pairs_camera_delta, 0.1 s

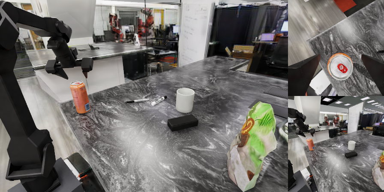R -318 -91 669, -1 56 83, 100 -8 6, 85. Camera 388, -4 -89 -45

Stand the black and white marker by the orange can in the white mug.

position x=-1 y=-4 z=+3 rotation rx=-0.2 ry=+0.0 rz=-0.1 grip=-1
